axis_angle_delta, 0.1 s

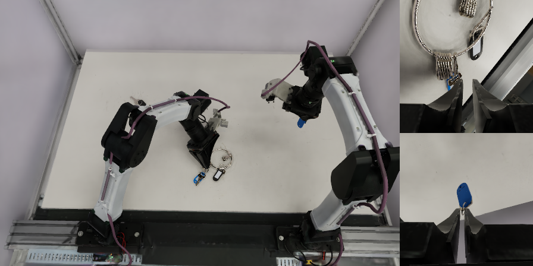R 324 -279 208, 16 11 -98, 96 -23 13, 2. L 236 11 40, -42 -50 -75, -46 -60 66, 12. Camera -171 21 956, 50 1 -87, 2 -100 0

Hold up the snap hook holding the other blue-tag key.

right position: 0.0 0.0 0.0; gripper: 0.0
left position: 0.4 -0.5 -0.1; rotation: -0.98 0.19 0.01 3.7; gripper: 1.1
